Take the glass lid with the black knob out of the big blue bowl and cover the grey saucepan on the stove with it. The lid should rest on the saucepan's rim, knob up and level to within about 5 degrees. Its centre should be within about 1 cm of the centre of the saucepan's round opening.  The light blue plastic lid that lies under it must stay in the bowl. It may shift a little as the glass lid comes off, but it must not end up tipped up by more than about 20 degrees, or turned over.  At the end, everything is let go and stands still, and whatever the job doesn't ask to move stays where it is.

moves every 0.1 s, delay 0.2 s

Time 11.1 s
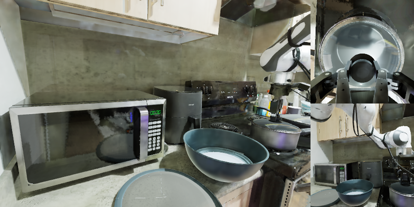C511 R641551422500600500576500565044e617452309

R501502498
R501502498
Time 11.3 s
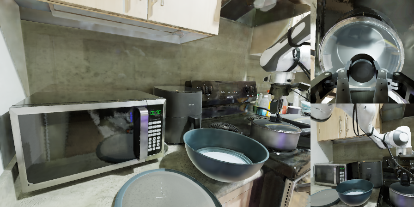C511 R641551422500600500576500565044e617452309

R501502498
R501502498
R501502498499500500540
R501501498499500500540
R501501498499500500540
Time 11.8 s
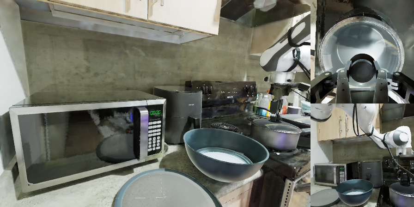C511 R641551422500600500576500565044e617452309

R500498501500500500536
R499492504500500500527
